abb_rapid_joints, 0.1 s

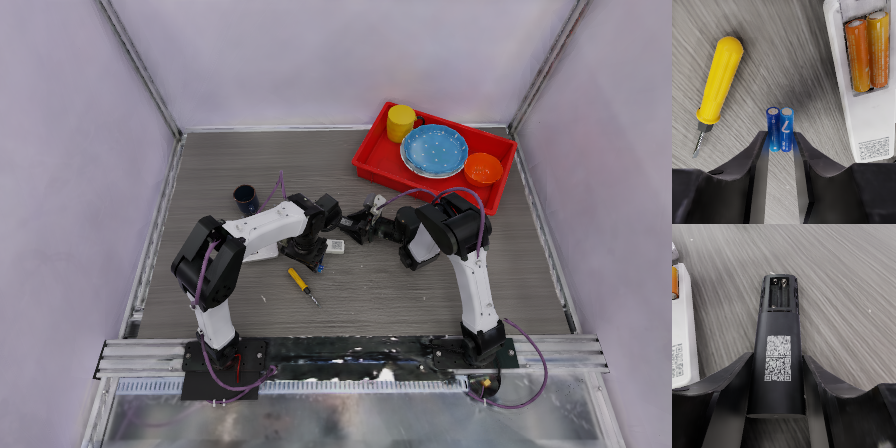R joints 26 131 43 82 -39 -4, 368 -5 16, 41 91 -8, 91 -41 0, 40. L joints -41 104 71 -60 -8 -107, 229 89 38, 4 15 -99, 91 -42 -3, 19. Camera -166 16 953, 49 1 -87, -1 -100 -2
T_ROB_R: MoveAbsJ [25.6,131.2,43.0,82.2,-39.4,-4.0], vmax, fine, tool0;
T_ROB_R: g_MoveTo 39.6;
T_ROB_L: MoveAbsJ [-41.4,104.3,70.7,-60.3,-7.8,-106.9], vmax, fine, tool0;
T_ROB_L: g_MoveTo 18.7;

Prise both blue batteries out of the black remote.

T_ROB_R: MoveAbsJ [25.7,132.0,42.4,76.7,-39.0,-3.9], vmax, fine, tool0;
T_ROB_R: g_MoveTo 25.0;
T_ROB_L: MoveAbsJ [-42.0,104.5,68.2,-56.7,-7.4,-108.0], vmax, fine, tool0;
T_ROB_L: g_MoveTo 5.2;
